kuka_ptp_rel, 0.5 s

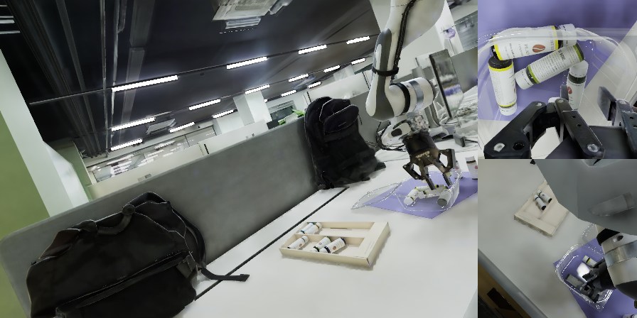R joints -40 35 7 -120 6 130 -134, 399 -232 51, -27 32 -91, -96 -12 24, 35. Camera 75 582 391, 86 -51 -6, -49 -79 -38

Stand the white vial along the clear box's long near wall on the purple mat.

PTP_REL {A1 0.36, A2 0.06, A3 -0.33, A4 0.09, A5 0.28, A6 -0.04, A7 -0.16}
GRIP(34.8)
